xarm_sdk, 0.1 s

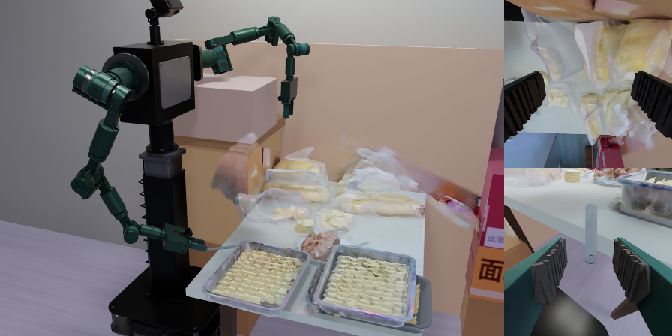R 184 -118 22, 77 51 -39, 57 -82 4, 41. L 362 478 453, -1 -1 -100, -5 100 -1, 80. Camera 960 -1608 967, -33 88 -34, 94 35 0
right.set_servo_cartesian([184.1, -117.6, 22.4, 174.7, -67.1, 39.5])
right.set_gripper_position(439)
left.set_servo_cartesian([361.9, 478.2, 453.2, -179.5, -0.4, -177.4])
left.set_gripper_position(850)

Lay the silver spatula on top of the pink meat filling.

right.set_servo_cartesian([185.3, -117.4, 10.6, 180.9, -68.2, 32.2])
right.set_gripper_position(449)
left.set_servo_cartesian([361.9, 478.2, 453.2, -179.5, -0.3, -177.4])
